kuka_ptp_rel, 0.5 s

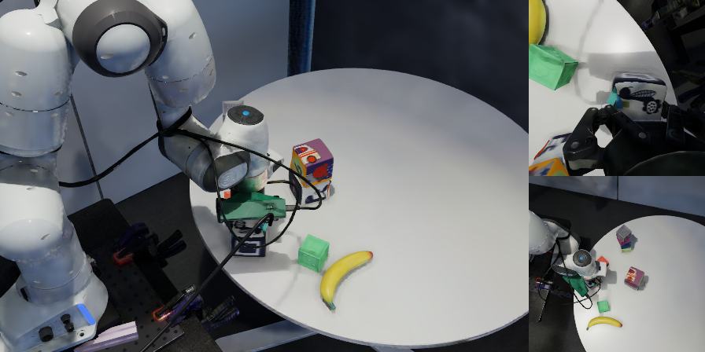R joints -15 18 7 -152 -12 170 -51, 409 -35 56, 0 0 -100, -83 56 0, 73. Camera -54 -715 1064, 42 56 -71, 80 -60 0

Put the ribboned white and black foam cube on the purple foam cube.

PTP_REL {A1 -3.00, A2 -14.42, A3 6.66, A4 0.86, A5 11.09, A6 -15.08, A7 -11.97}
GRIP(33.2)
